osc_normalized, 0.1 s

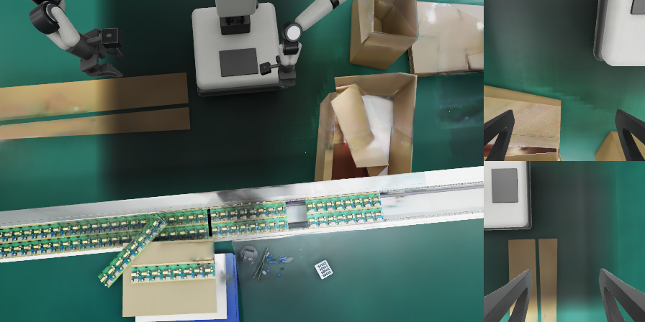R 460 -369 168, 2 46 -89, 100 -2 1, 59. L 350 178 -242, 0 0 -100, -100 0 0, 89. Base. Camera 893 -56 919, -16 2 -99, 9 100 0

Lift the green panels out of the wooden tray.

[-0.001, -0.030, 0.077, -0.008, -0.015, -0.009, -0.31, -0.007, -0.004, -0.001, -0.001, 0.004, -0.002, -0.98, 0.000, 0.000, 0.000]
